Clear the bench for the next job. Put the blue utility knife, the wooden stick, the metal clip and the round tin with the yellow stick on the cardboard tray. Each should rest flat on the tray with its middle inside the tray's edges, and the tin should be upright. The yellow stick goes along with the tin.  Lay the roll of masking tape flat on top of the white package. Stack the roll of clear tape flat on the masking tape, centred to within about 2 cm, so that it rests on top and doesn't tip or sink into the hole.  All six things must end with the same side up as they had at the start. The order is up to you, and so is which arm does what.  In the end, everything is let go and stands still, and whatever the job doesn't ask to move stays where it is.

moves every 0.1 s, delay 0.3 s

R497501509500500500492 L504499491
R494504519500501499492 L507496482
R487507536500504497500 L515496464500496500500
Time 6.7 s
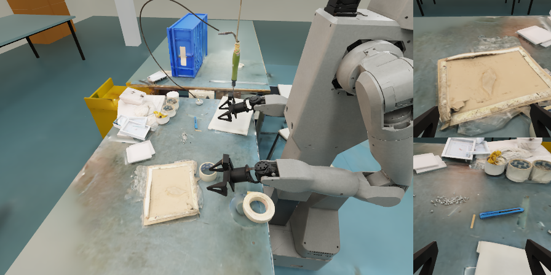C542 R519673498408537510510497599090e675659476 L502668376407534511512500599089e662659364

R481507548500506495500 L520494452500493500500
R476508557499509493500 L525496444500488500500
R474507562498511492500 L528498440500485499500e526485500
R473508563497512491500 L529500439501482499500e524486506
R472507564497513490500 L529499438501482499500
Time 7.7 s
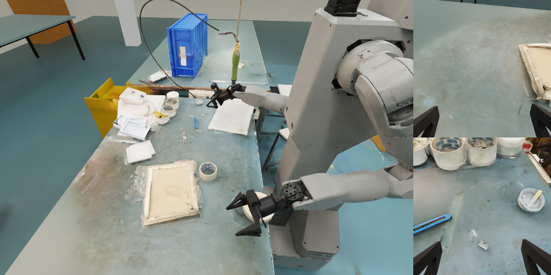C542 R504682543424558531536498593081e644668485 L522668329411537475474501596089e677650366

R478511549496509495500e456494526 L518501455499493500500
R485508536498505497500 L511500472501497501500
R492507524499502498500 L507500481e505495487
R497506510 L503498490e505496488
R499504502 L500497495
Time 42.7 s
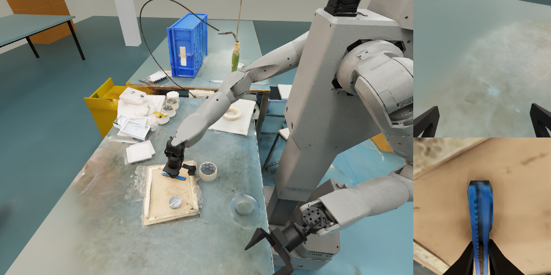C542 R459703406483598505473501404019e541622479 L535669300418538458454500589089e682647362

hold
hold
R501490500
R502478501
R515462504498500498500
R525452511498500497500
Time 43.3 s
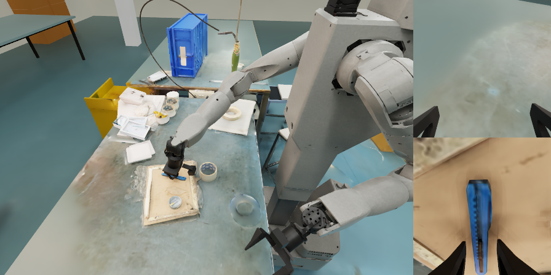C542 R460702406484598506474501404032e541622482 L535669300418538458454500589089e682647362

R544459519498499495500
R556470525498499494500
R566484526498499493500
R571495526498499492500
R563505522498499493500
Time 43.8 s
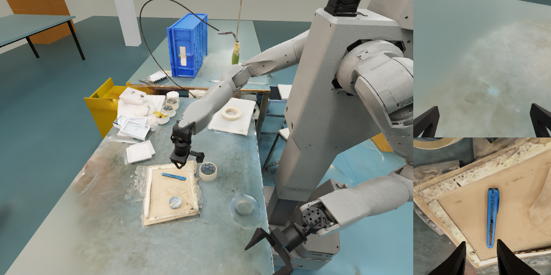C542 R475681409489599502475500403032e543620497 L535669300418538458454500589089e682647362

R554509519499499495500e515500535
R535512514500500497500e507494524
R521511509
R503502503
hold
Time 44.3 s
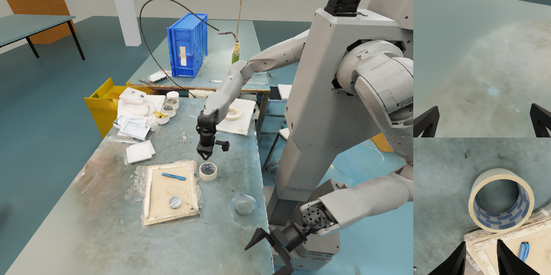C542 R503683419500600501477501403032e550623515 L535669300418538458454500589089e682647362

hold
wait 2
R499508500
R498516500
R498525501
R500531502e502505496
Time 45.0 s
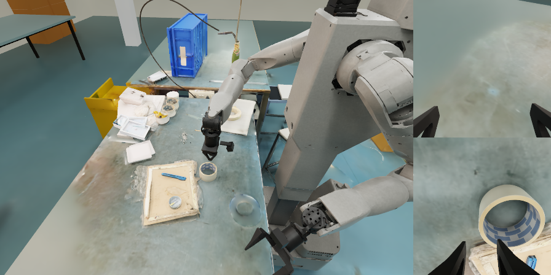C542 R506684420500600500477500403032e551622518 L535669300418538458454500589089e682647362

R503528500e501504496
R502520500
R499511499
R500509499
R500505499500499499495
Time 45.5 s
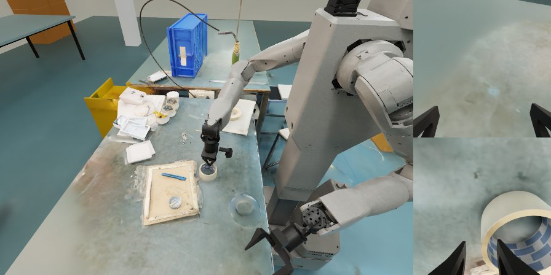C542 R506696421500600501476501403032e552624517 L535669300418538458454500589089e682647362

R500502499500499499495
R501501499500499499492
R502501498500499500492
R501501499500499500492
R501501499500500500492
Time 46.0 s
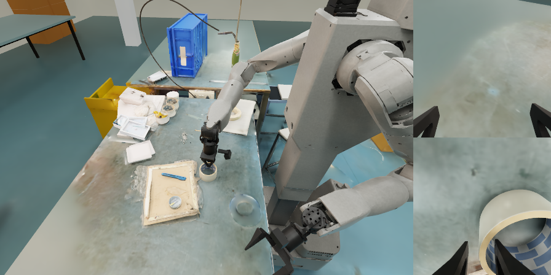C542 R504698421500600500476500403026e552625516 L535669300418538458454500589089e682647362

R501501500500500500492
R501501500500500500494
R501501500500500500495
R500501500500500500495
R501501500500500500495
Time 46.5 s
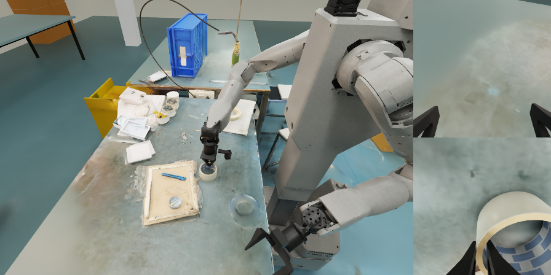C542 R505698420500600500476500403011e552625516 L535669300418538458454500589089e682647362

R501500500500500500506
hold
hold
hold
R500491501
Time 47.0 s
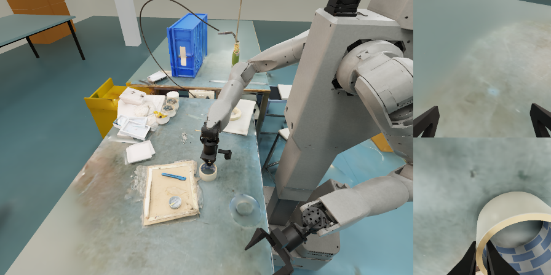C542 R505698420500600500476500403011e552625516 L535669300418538458454500589089e682647362

R501481502
R506466515500504500500
R507457530500509500500
R510457550500514501500
R515465561500516501500
R523474569500518501500e532475565
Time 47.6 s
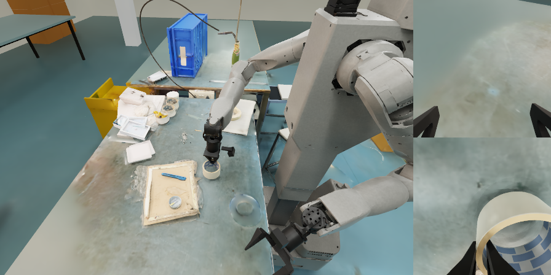C542 R509691422502600500475501403011e554623520 L535669300418538458454500589089e682647362

R528478573500519500500e540473567
R529480579501521500500e548471568
R530479584500523501500e557469569
R531480590500525501500e566467570
R535482595500526501500e576464569
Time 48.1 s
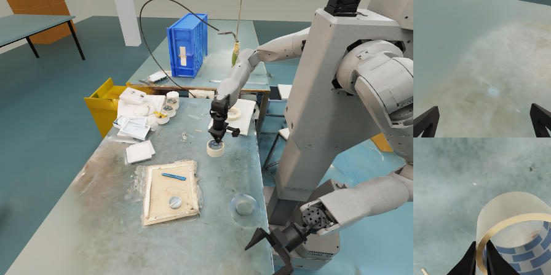C542 R517680446501600500453501412011e564615542 L535669300418538458454500589089e682647362

R539485601500528500500e585460568
R544487608501530500500e595455566
R544489608501530500500e597453561
R538490594501526500500e586457550
R539492595501526500500e587454545
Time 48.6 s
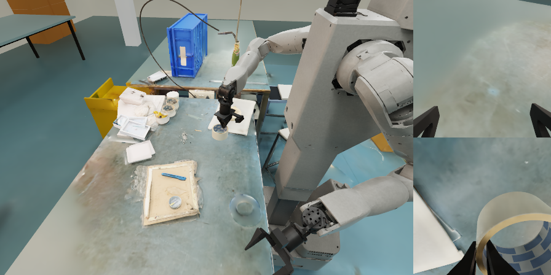C542 R526675470501600500434500425011e582607562 L535669300418538458454500589089e682647362

R534493581501522500500e575459536
R534495582501523500500e575456532
R528496568501519500500e561463524
R529499570502519500500e561460520
R522499554502515500500e546469514
